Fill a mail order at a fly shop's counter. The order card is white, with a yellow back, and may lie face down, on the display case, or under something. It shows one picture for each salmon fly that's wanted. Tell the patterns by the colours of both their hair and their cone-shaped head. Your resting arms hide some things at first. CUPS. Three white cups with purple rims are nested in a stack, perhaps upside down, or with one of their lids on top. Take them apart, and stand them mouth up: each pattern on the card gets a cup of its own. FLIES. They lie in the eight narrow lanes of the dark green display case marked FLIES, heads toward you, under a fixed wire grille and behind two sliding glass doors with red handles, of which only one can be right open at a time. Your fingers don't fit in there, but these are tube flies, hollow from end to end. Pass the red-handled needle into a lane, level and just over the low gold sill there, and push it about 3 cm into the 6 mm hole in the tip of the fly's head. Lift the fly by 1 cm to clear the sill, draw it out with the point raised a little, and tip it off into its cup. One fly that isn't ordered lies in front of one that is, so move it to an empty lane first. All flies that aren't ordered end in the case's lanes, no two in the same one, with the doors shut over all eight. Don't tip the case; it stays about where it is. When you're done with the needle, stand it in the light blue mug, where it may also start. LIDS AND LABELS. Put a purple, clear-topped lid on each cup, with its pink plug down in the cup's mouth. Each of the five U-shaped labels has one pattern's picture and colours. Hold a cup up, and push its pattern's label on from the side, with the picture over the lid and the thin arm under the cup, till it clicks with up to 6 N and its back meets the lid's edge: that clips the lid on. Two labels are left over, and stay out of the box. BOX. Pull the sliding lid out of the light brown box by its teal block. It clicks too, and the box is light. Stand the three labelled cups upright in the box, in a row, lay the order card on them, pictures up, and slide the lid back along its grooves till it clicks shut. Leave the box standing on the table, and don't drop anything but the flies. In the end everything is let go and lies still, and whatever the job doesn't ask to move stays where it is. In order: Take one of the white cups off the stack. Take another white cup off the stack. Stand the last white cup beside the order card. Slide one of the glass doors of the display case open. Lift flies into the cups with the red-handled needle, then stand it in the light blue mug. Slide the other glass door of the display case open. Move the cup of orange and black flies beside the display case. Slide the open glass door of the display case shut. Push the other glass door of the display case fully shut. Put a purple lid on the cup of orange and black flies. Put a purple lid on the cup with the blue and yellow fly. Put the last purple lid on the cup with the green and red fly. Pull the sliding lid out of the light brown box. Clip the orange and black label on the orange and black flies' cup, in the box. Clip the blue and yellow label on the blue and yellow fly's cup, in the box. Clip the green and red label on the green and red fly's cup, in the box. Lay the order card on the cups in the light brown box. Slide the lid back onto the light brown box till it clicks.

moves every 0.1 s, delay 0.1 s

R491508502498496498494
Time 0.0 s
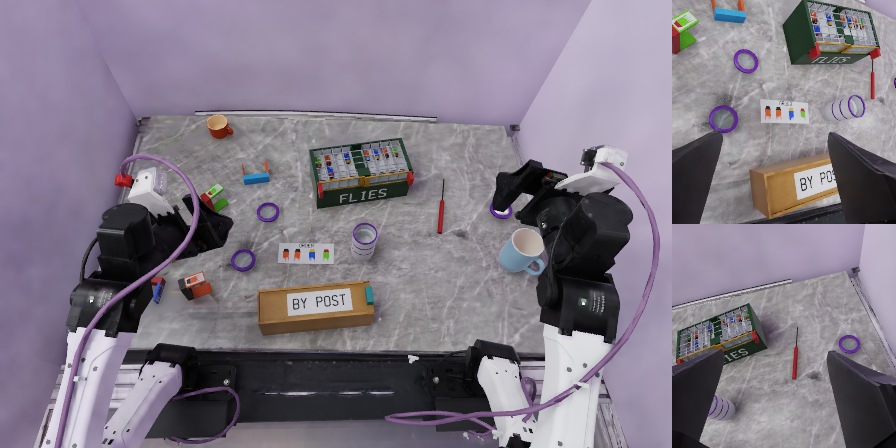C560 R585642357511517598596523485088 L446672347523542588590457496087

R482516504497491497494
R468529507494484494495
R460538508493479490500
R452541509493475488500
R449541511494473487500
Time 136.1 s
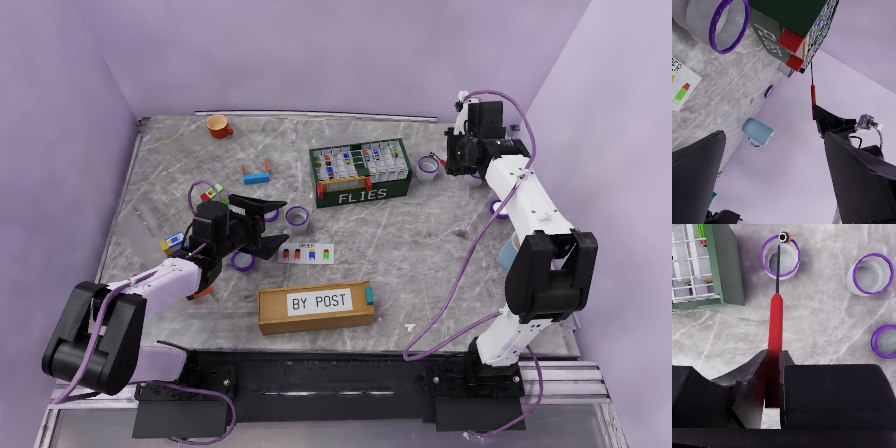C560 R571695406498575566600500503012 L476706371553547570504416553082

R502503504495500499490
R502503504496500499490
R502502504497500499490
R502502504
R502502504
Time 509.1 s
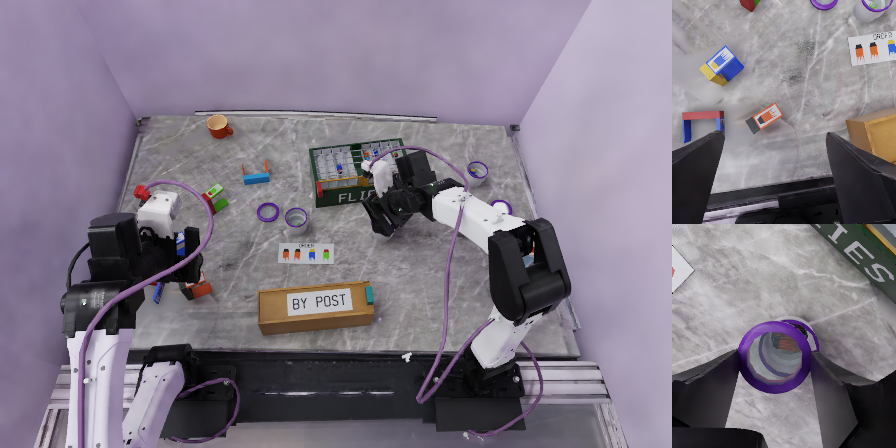C560 R532722382457581540568500573059 L430685338509563577599504485084

R503484508507497504490
R500485507507497504490
R497485505507497504490
R496485505506497504490
R495485504506497504490
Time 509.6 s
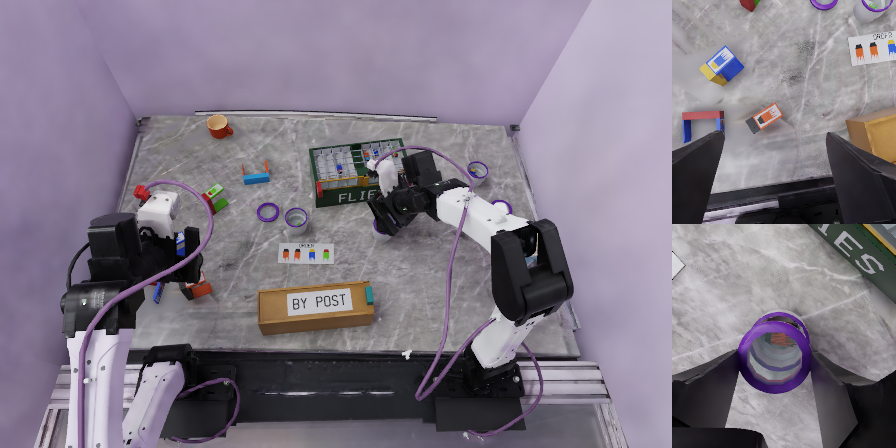C560 R534722383457581540568500573059 L430685338509563577599504485084

R495485504506497504490
R496486504506497504490
R497490504505498503490
R499496503502499501490
hold
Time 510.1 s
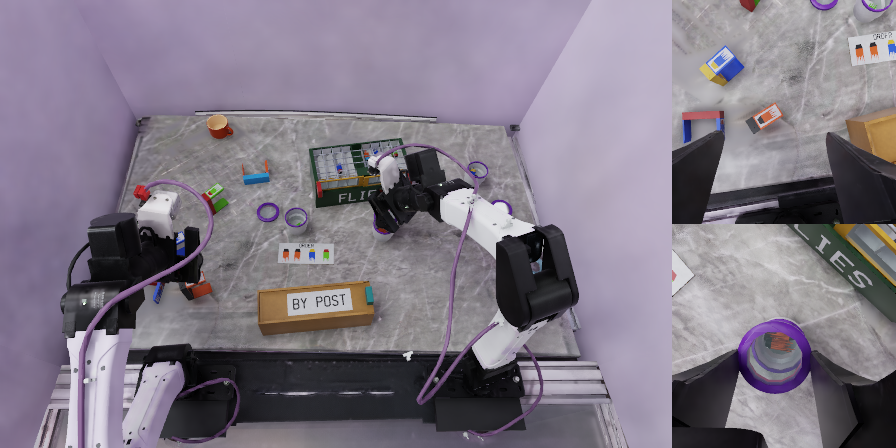C560 R532718384453577544567498575059 L430685338509563577599504485084

R500503499
R500503500
R500503500
R500503499
R500503500
R500503500
R500503500
R500503500
R500502500
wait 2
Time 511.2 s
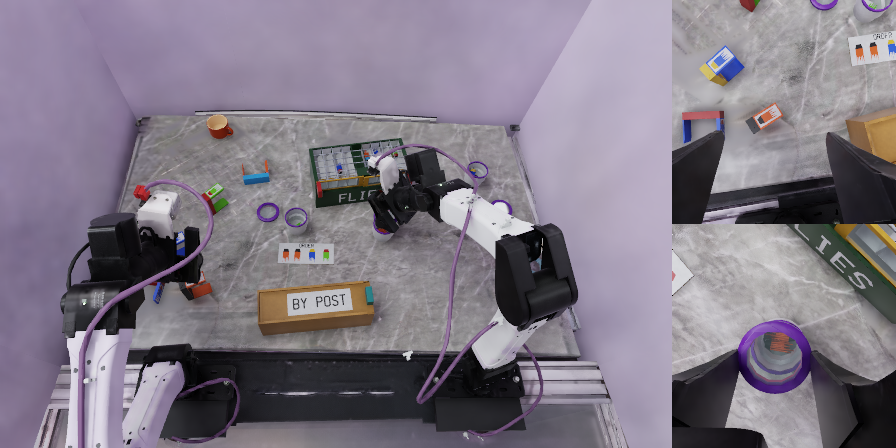C560 R533719384453577543566499575059 L430685338509563577599504485084

R500498501
R500498501
R500498502
R501498502
R501498502
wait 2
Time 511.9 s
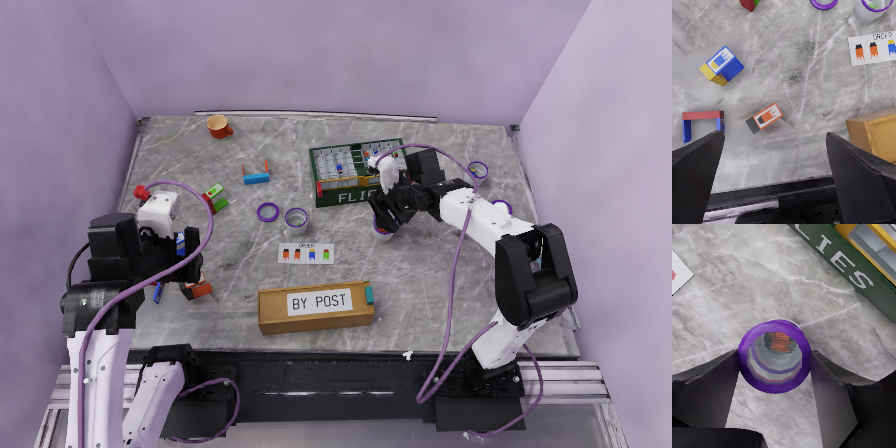C560 R532718384453577543566499575059 L430685338509563577599504485084

hold
R501504500501500501490
R501507501
R501509501
R502513500
R502517498
R503518497
R503518496
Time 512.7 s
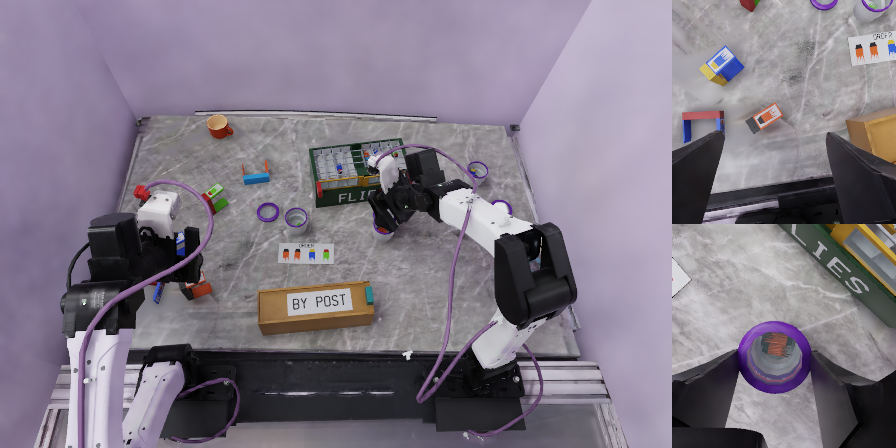C560 R532719385453576544566498575059 L430685338509563577599504485084

R503516497
R502514497
R503512497
R503511497
R503510496
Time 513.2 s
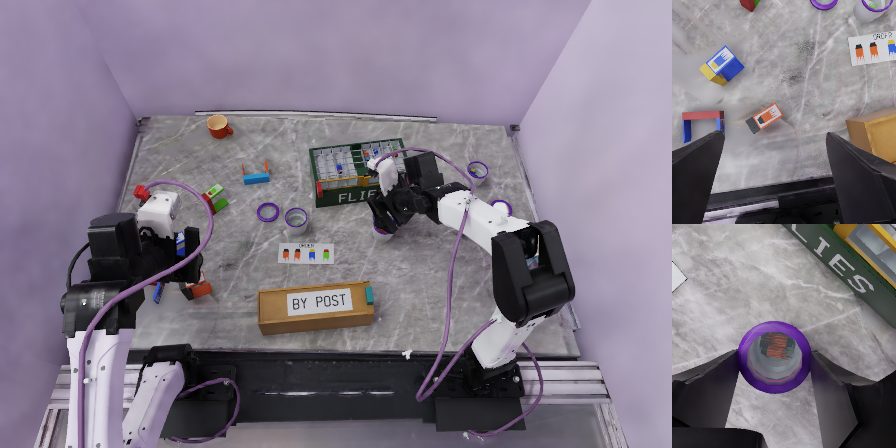C560 R532721385453576544566498575059 L430685338509563577599504485084

R503510496
R503511495
R502509496
R501505498
R499501500
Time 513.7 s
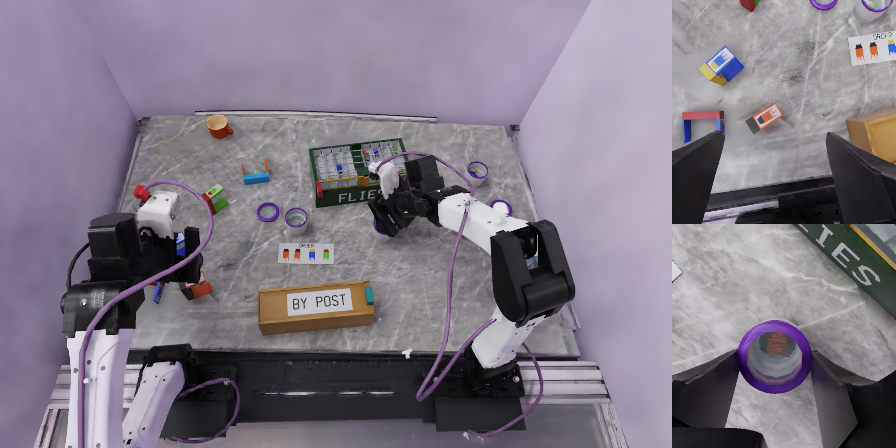C560 R533724384453577544567498574059 L430685338509563577599504485084

hold
hold
hold
hold
hold
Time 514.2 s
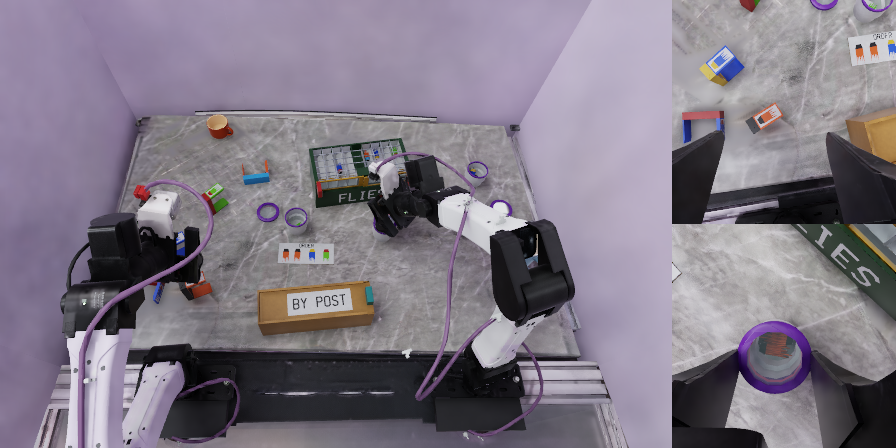C560 R533724385453576544567498574059 L430685338509563577599504485084

hold
hold
R500501499
R500502499
R499502499
R499502499
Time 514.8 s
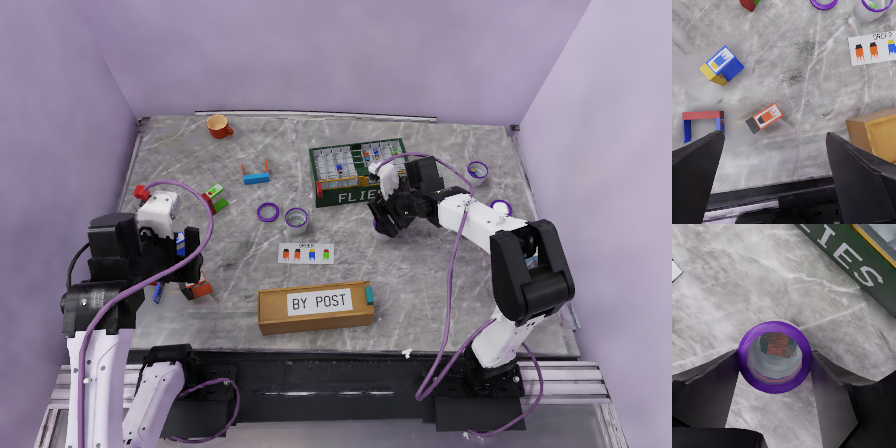C560 R533724384453577543566499575059 L430685338509563577599504485084

R498502500
R498503500
R498502500
R498501500
hold
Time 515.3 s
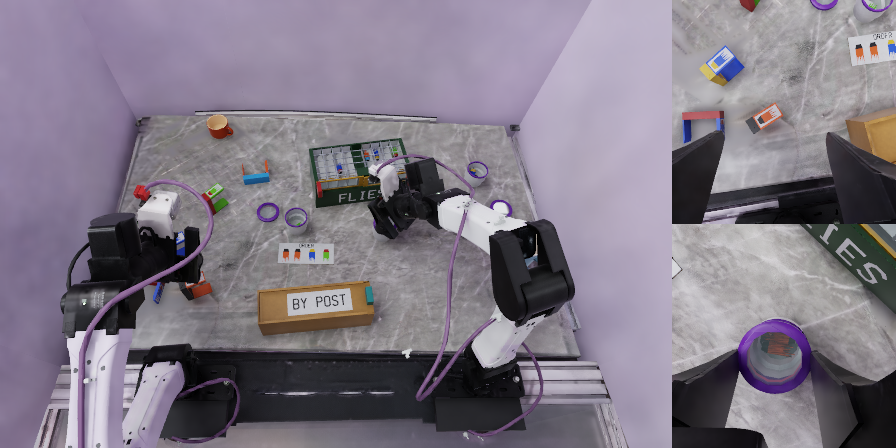C560 R533725384453577543566499575059 L430685338509563577599504485084

R498500501
R498500501
hold
hold
hold
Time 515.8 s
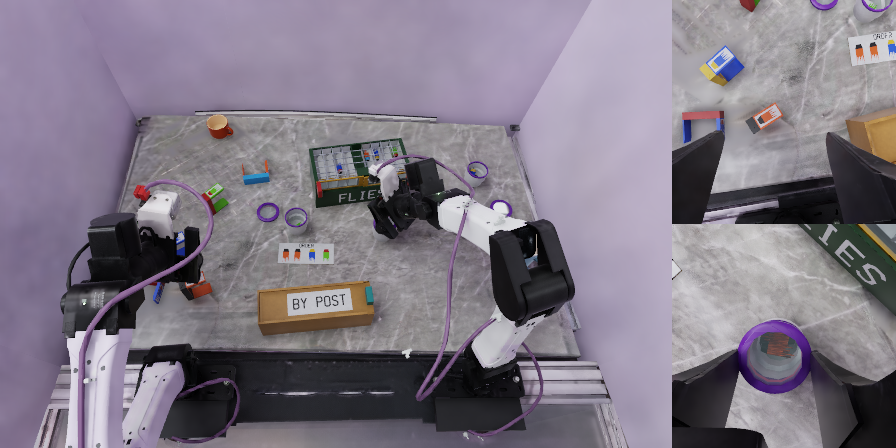C560 R533725384452576544566498575059 L430685338509563577599504485084

R500500500500501501522
R501500500500501501522
R501500500500500500521
hold
hold
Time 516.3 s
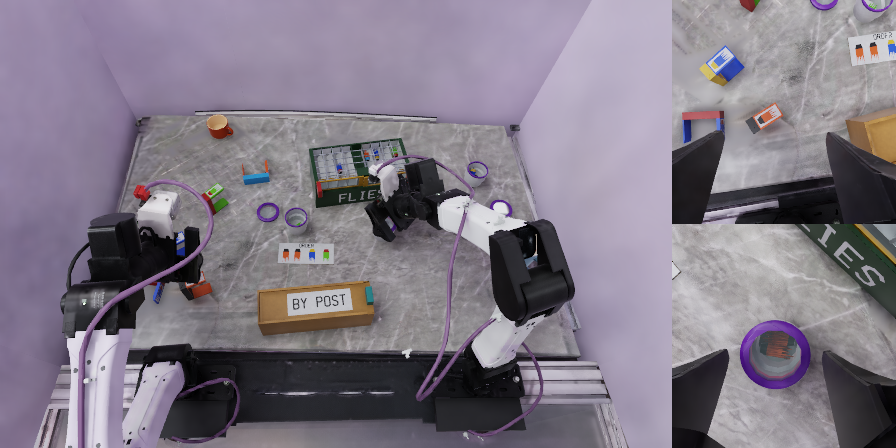C560 R533725384452576544566498575080 L430685338509563577599504485084

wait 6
R500490499
R500479499
R499467500
R498453504
R498457505504500502500
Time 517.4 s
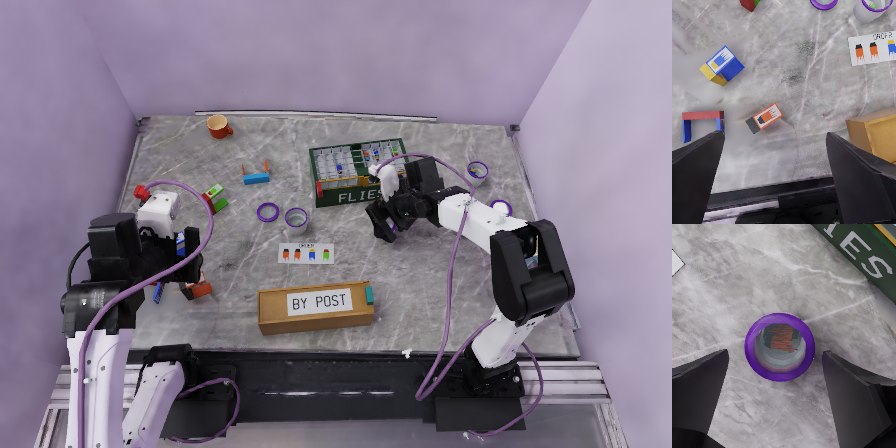C560 R533724383453578541566500575080 L430685338509563577599504485084

R499467503504500502500
R500482500
R499489499
R499488501
R498488503
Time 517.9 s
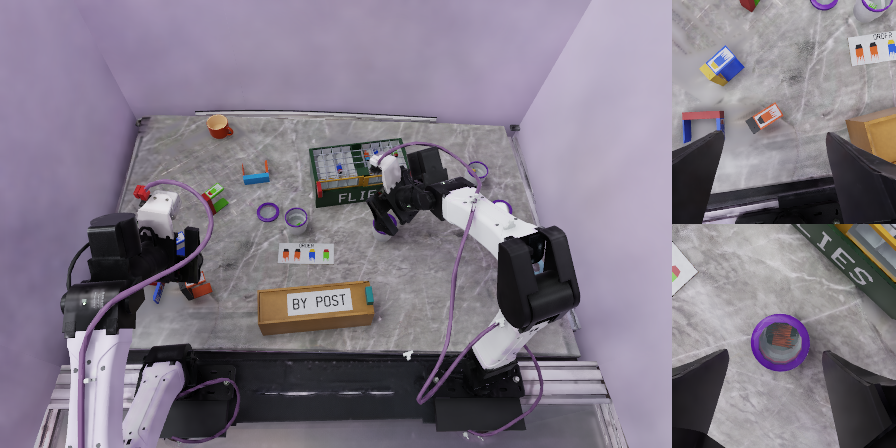C560 R533717383453578542566500575080 L430685338509563577599504485084

R498488504503500501500
R498490504
R499495502
hold
hold
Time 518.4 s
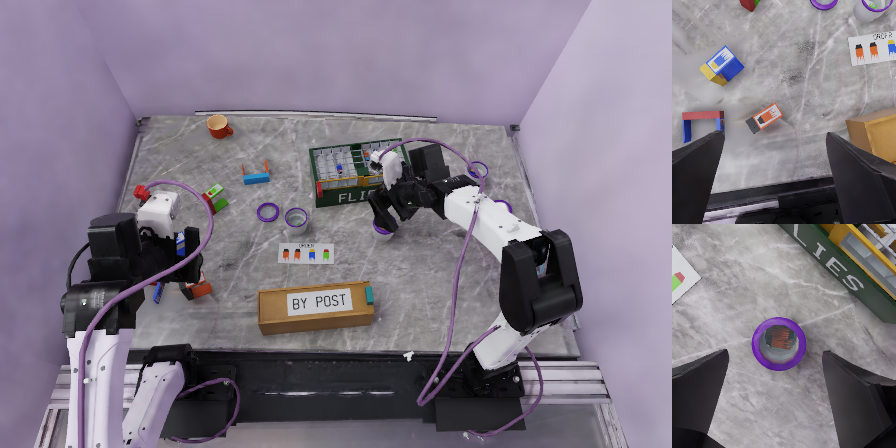C560 R533713384452576544566498575080 L430685338509563577599504485084

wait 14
R511503503499505500500
R522504506499509500500
R539507510499517500500
R553510512499523500500
R565511515500529500500
R571508519502532499500
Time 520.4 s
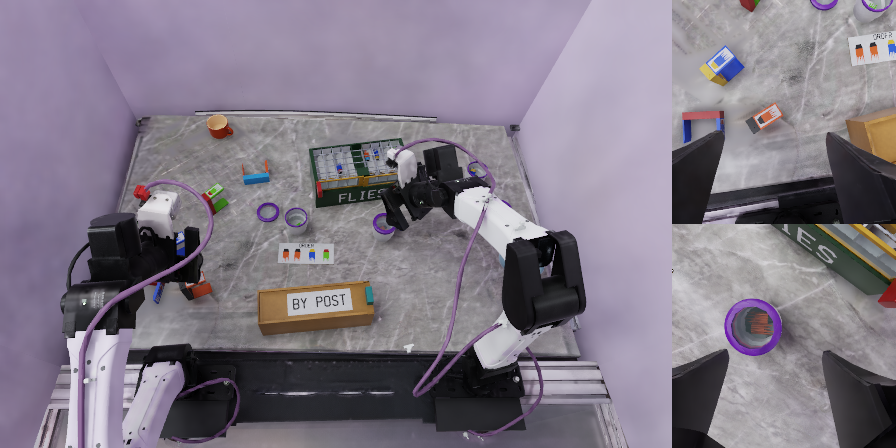C560 R546717387460578549578501562080 L430685338509563577599504485084

R575506522503534499500
R577506523503535499500
R577507522502535499500
R578509522502535499500
R578513521500535499500
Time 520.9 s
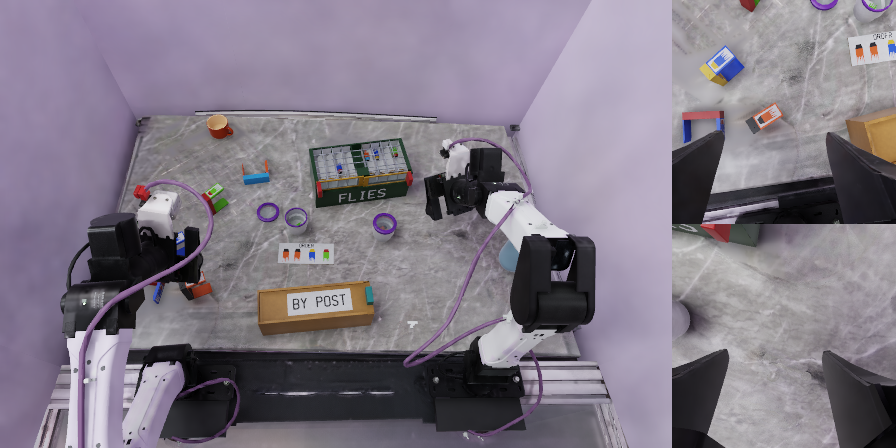C560 R575718395484577562597500525080 L430685338509563577599504485084

R578516521500535498500
R578514523500535498500
R578507527502535498500
R572502527503533497500
R566502524503530497500
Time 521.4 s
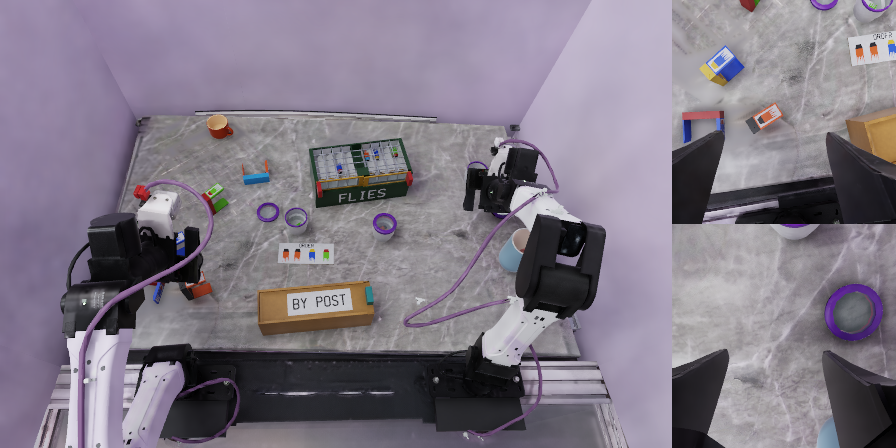C560 R603725401508579561599501485080 L430685338509563577599504485084

R553502518503524497500
R543503515502520498500
R530501510502514498500
R520499509502510497500
R512499506502506497500
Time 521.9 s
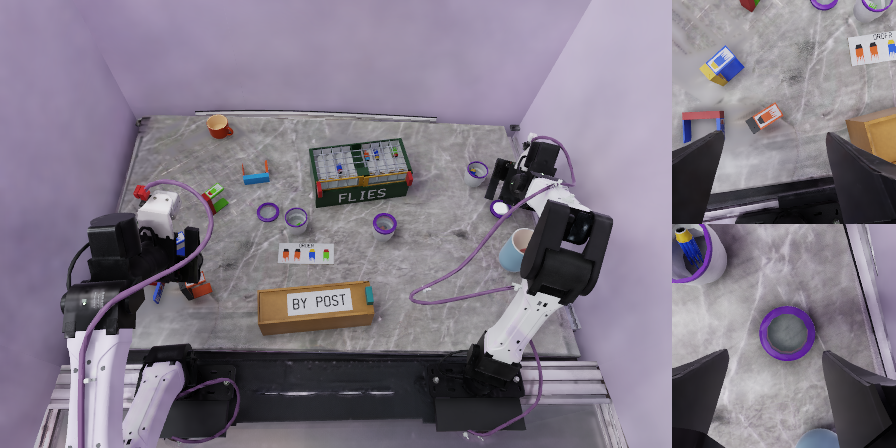C560 R616726404521579558594501465080 L430685338509563577599504485084

R510499506502505497500
R509499506502504497500
R509499506502504497500
R508499505501503498500
R506500504
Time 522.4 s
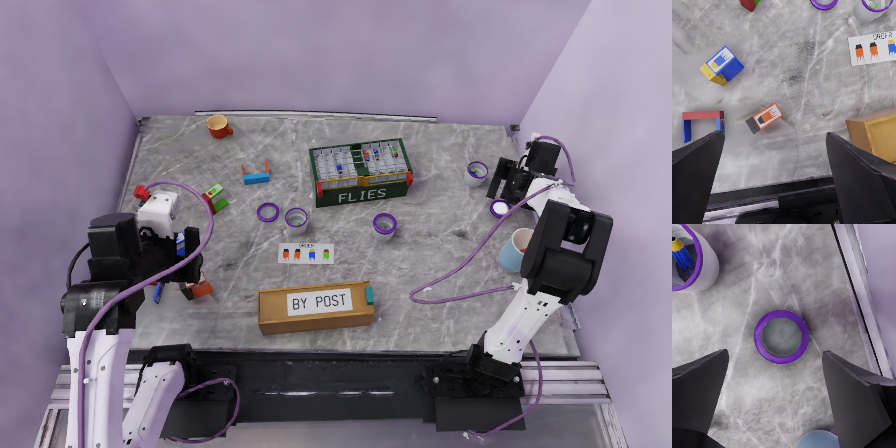C560 R618726405524578558593500462080 L430685338509563577599504485084

R504499503
R502499501
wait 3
R499509500
R498518500
R498526500
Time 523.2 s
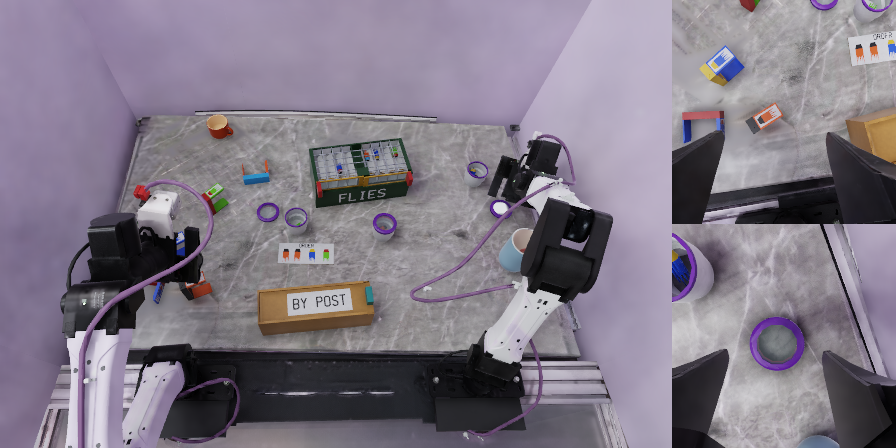C560 R619726407525577559592499461080 L430685338509563577599504485084

R497529498
R495529495
R495525494
R495521494
R495519494
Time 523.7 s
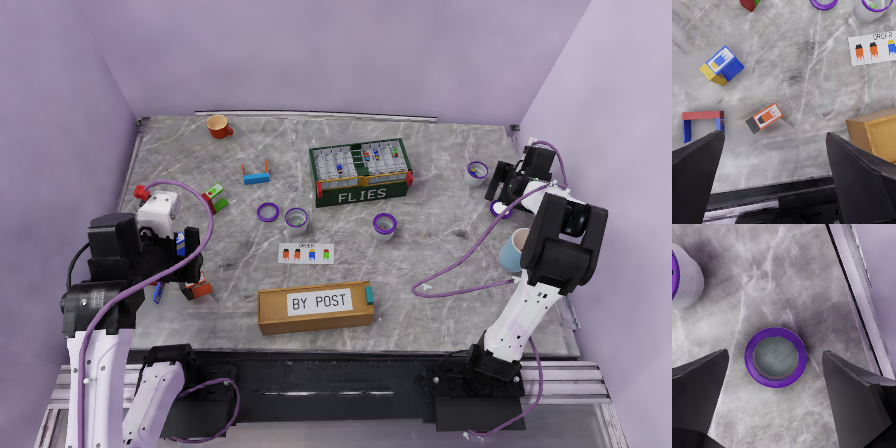C560 R620733408526576559592499461080 L430685338509563577599504485084

R494519493
R494520492
R494520491
R494519491
R494516491
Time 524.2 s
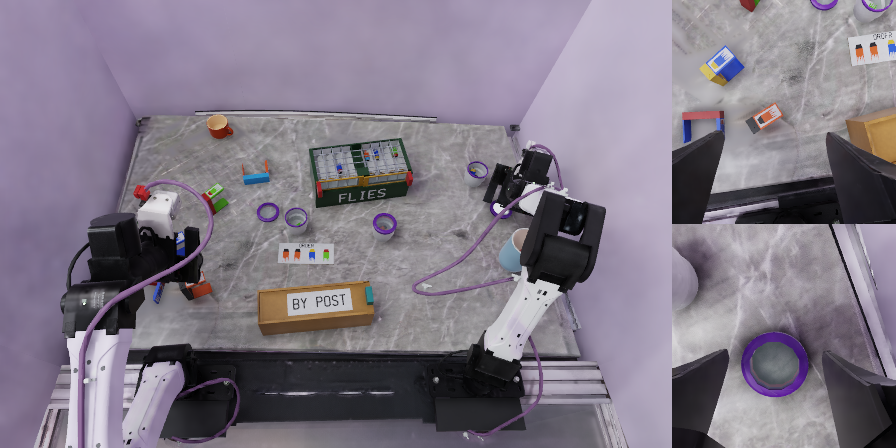C560 R620736409526576560592499461080 L430685338509563577599504485084

R494514491
R494512491
R494512491
R493512490497500501500
R493513490497500501500
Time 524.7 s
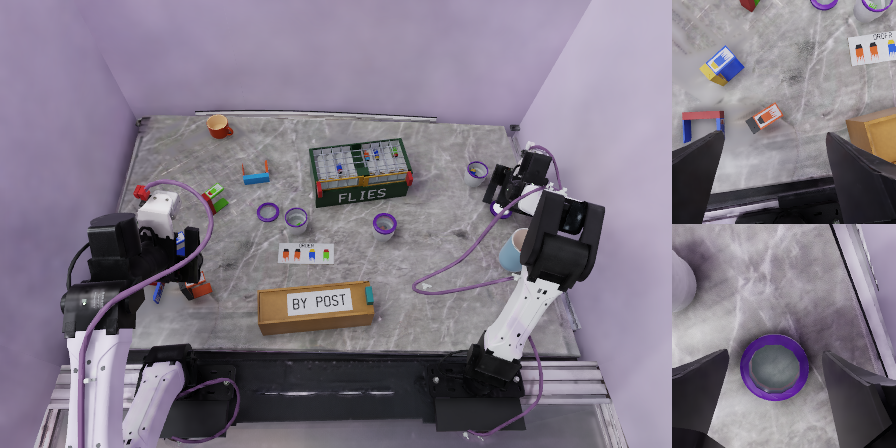C560 R620736409526575560592499461080 L430685338509563577599504485084

R494511491497500501500
R497506495
hold
R499501499500500500460
R499500499500500500460
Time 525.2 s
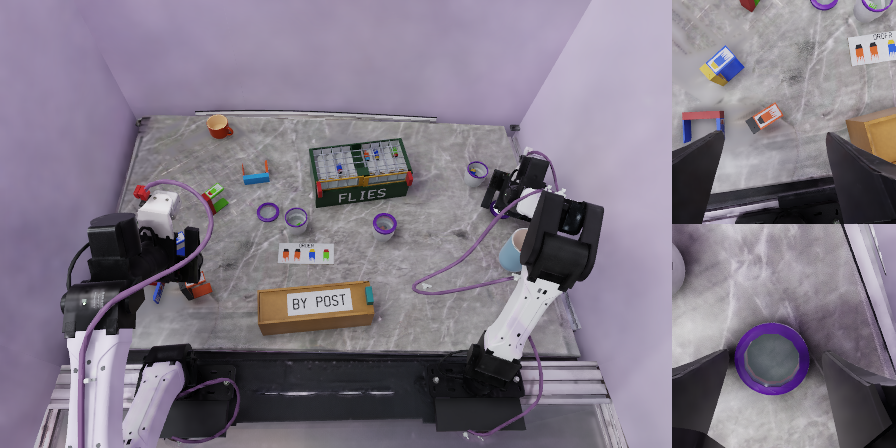C560 R619739406526577558592499460075 L430685338509563577599504485084

R499501499500500500460
R498501499499499500460
R498501499499499500460
R498501499499499500460
R498501499
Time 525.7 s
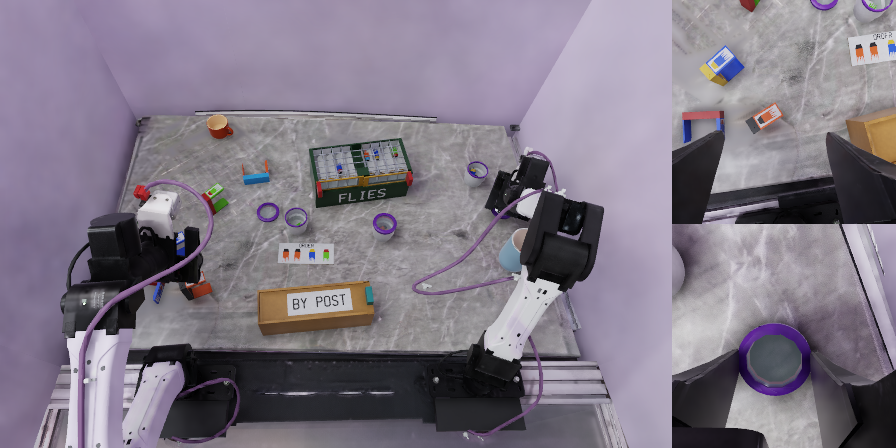C560 R619739406526577559592499460059 L430685338509563577599504485084

R498501499
R498501499
hold
R499501499
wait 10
R499491499
R499482499
R498467500
R497452502
R492437517503497500490
R489423534507495498490
R492433535509496498490
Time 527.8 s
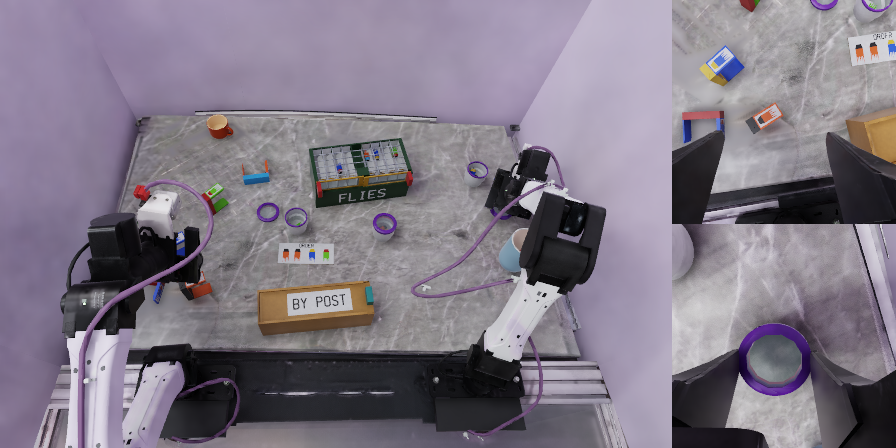C560 R616731407523582553593498463059 L430685338509563577599504485084

R489445535508495498490
R486460531505494499490
R486465533505493499490
R485474539506493499490
R486487534504493500490
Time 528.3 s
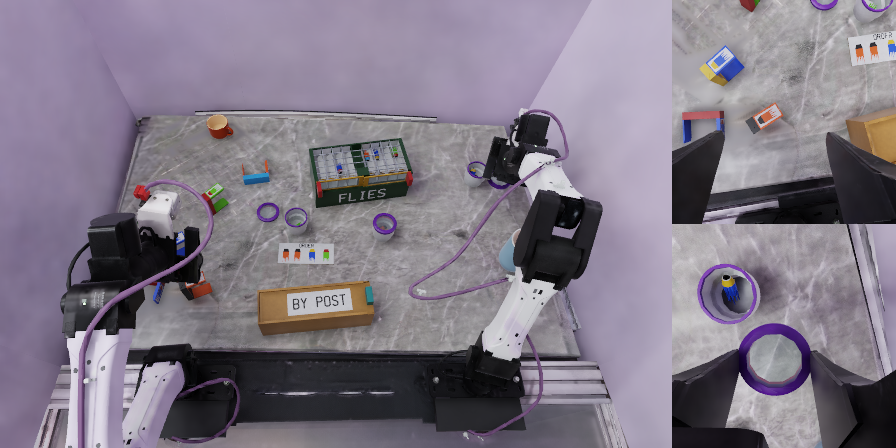C560 R610717419520579559596498470059 L430685338509563577599504485084

R488495530503494500490
R491496528504495500490
R493492526506496500490
R495488525507497500490
R497486524508497500490
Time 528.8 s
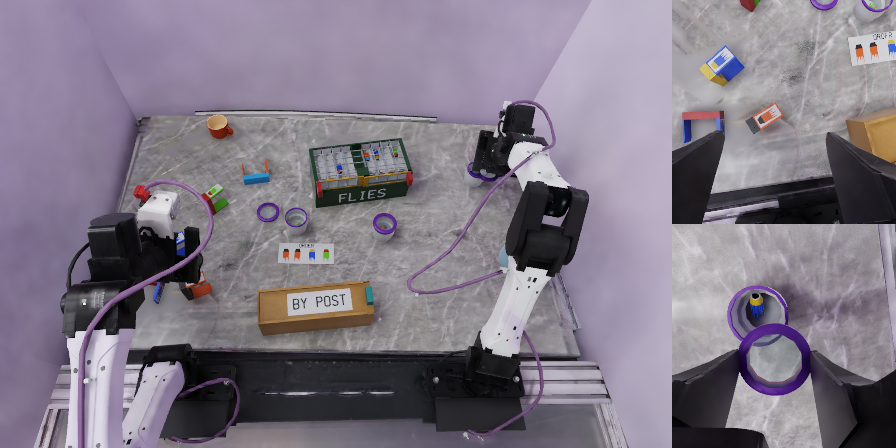C560 R605721424516581556597498476059 L430685338509563577599504485084

R498485522508498500490
R498486521508498500490
R498487522508498500490
R497487523508498500490
R498486522508498500490
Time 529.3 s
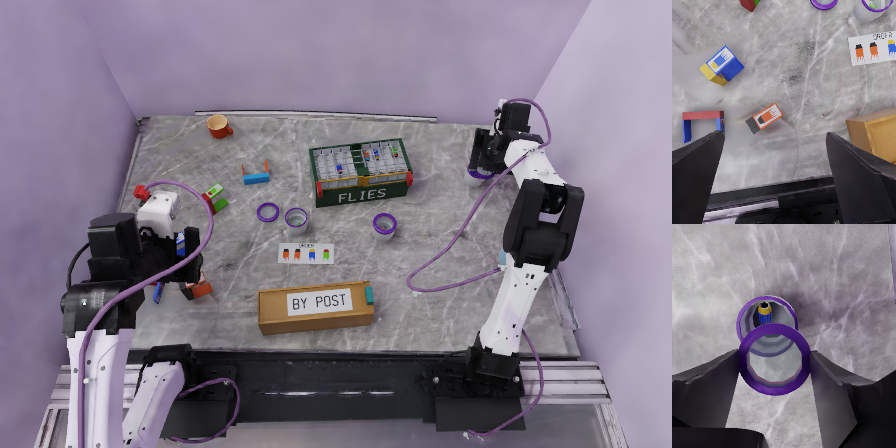C560 R604722426515581557597498478059 L430685338509563577599504485084

R499485520508498500490
R501483518508499500490
R502483516508499500490
R502483516508499500490
R502483515508499500490
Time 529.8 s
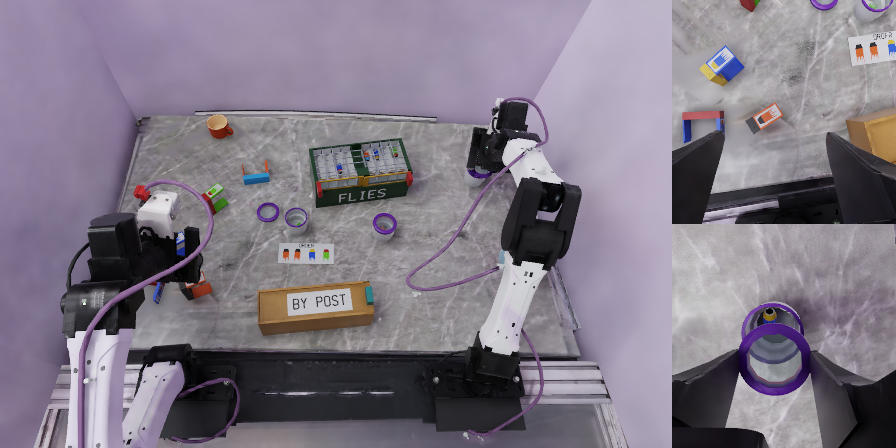C560 R603723428514581557598498479059 L430685338509563577599504485084

R502484515508500499490
R502487512507500499490
R502491509505500499490
R502494505503500500490
R501496503
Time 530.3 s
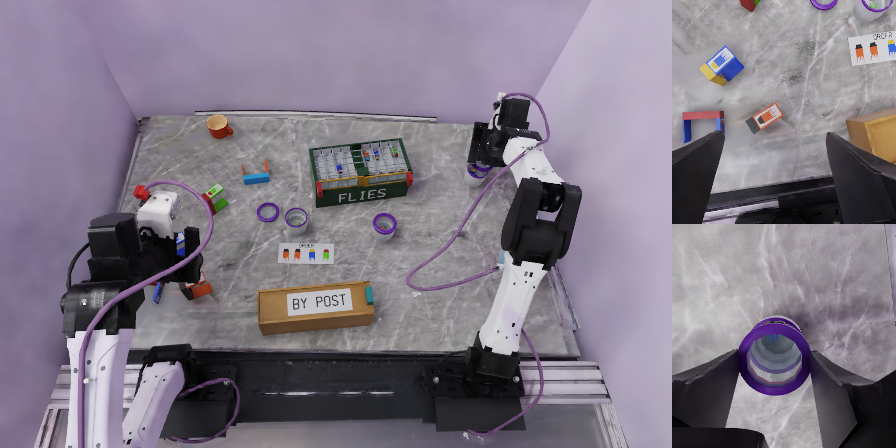C560 R603719431514577562598499480059 L430685338509563577599504485084

R501498501
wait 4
R500504499
R500508499
R500510499
R500513498
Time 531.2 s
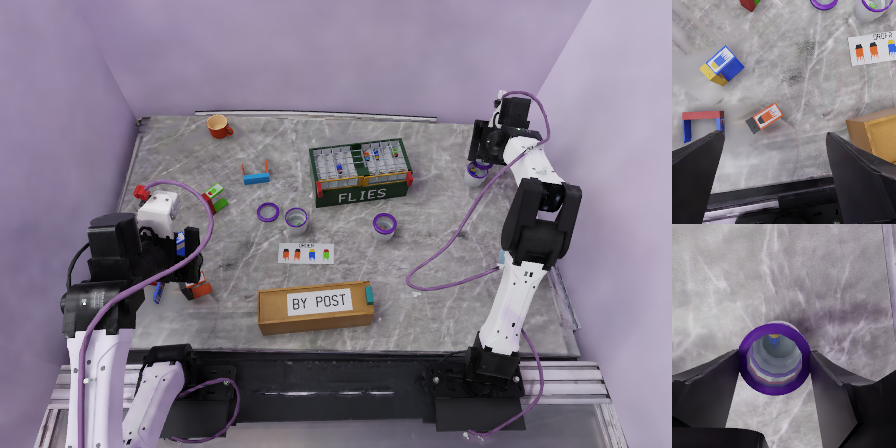C560 R603718432514576564598499480059 L430685338509563577599504485084

R499517497
R499519495
R499522493
R499524493497501501490
R499523492497500501490
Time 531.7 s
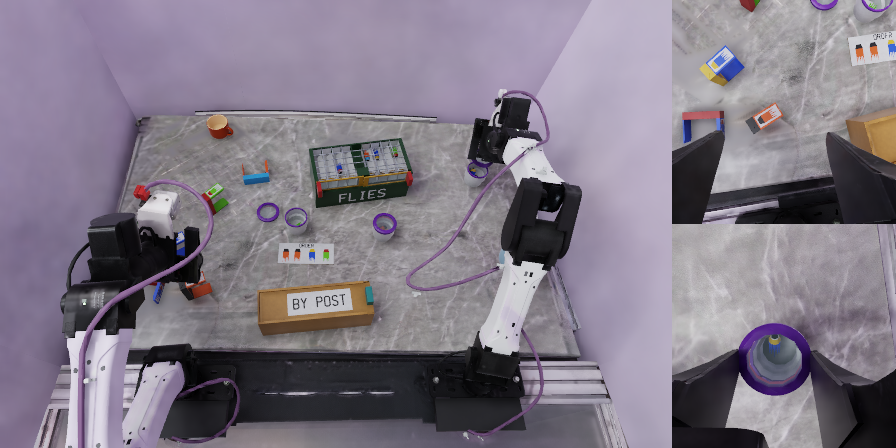C560 R603718434514574565598499480059 L430685338509563577599504485084

R499521493496500501490
R499518493497500501490
R499516494497500501490
R499516494497501501490
R499517493496501501490
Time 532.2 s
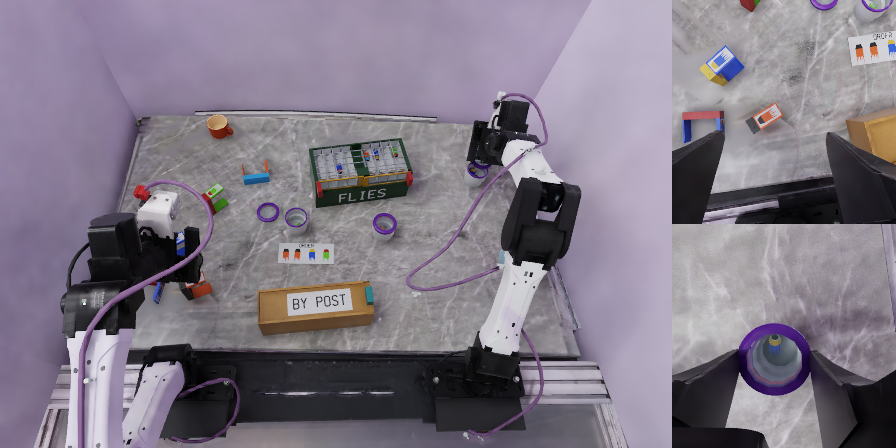C560 R603720434514574566598500480059 L430685338509563577599504485084

R499516493496501501490
R500512495497501501490
R500507496
R500502499
hold
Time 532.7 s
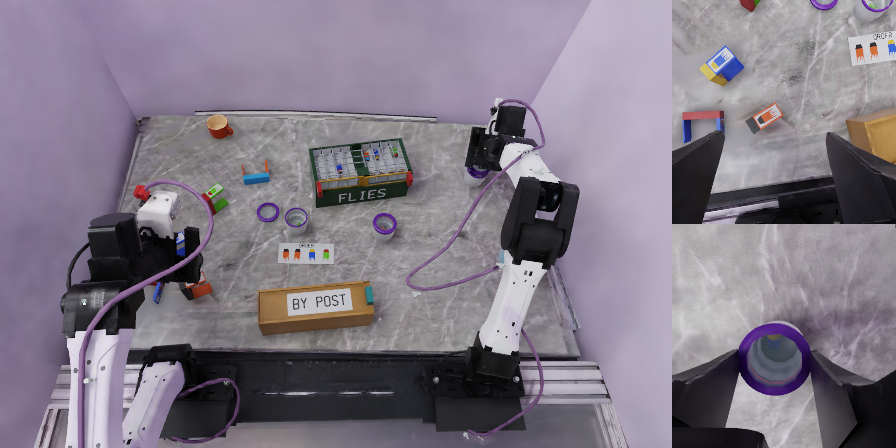C560 R603724432513576563598499480059 L430685338509563577599504485084

R500497501
R500497501
R500497501
R500498501
R501497501
R501498501
R501498501
R500498501
R500498501
R500498501
R501498501
R501498501
R500498501
R500498501
R500498501
R501499501
hold
R501500502
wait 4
R501500501500500500522
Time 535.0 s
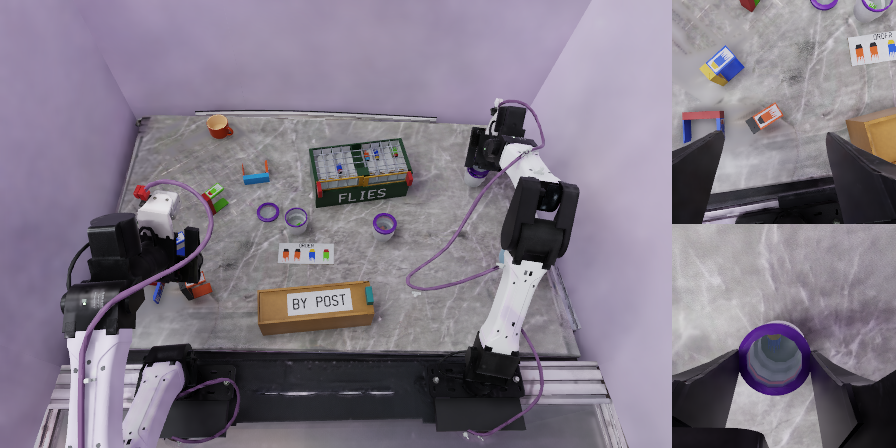C560 R603724432513576563598500480059 L430685338509563577599504485084

R501500501500500500522
R500500501500500500521
hold
hold
R500502499
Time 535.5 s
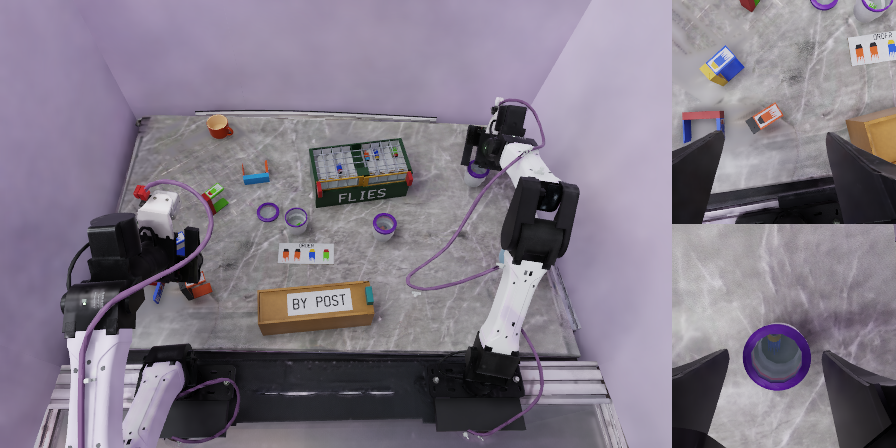C560 R603724432513576564598500480080 L430685338509563577599504485084

R500502499
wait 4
R500490499
R500479499
R500468499
R499462496
R499472493
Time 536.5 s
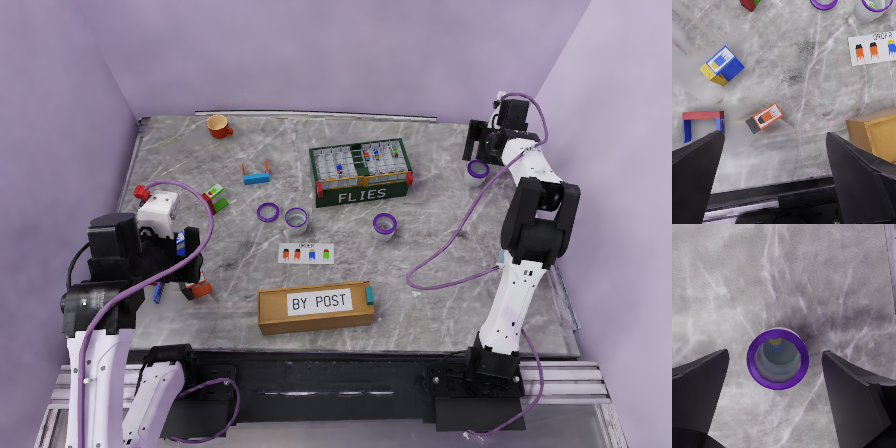C560 R603717434513575565598500480080 L430685338509563577599504485084

R498483490
R498491489
R498492491
R499490493
R499489494
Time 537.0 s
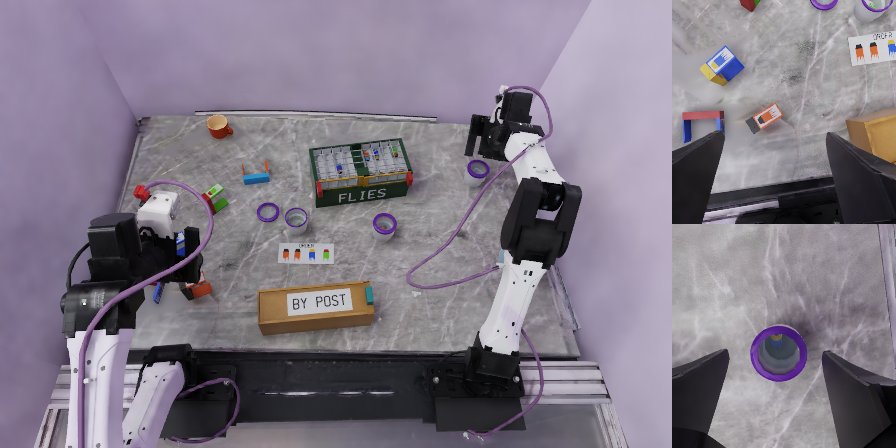C560 R603716433513577563598500480080 L430685338509563577599504485084

R499489495
R499488497
R500489498
R500493499
hold
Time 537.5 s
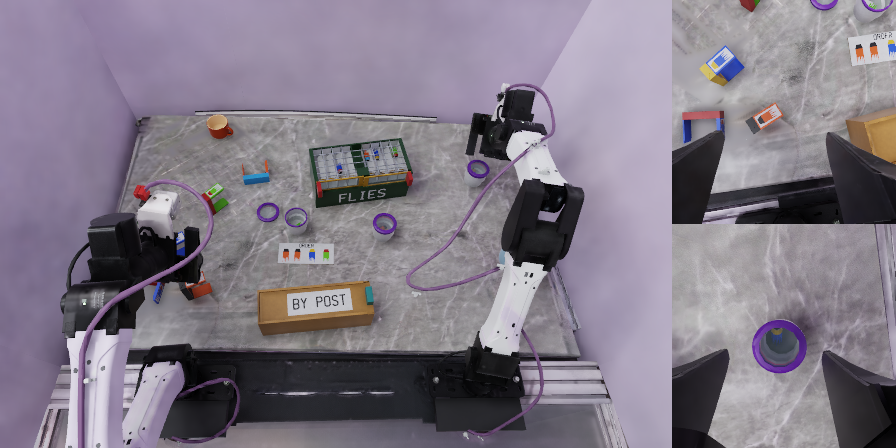C560 R603713432513576563598500480080 L430685338509563577599504485084

R500505499
R500507499
R500507499
R500506499
R500506499
R500506499
R500506499
R500506500
R500505500
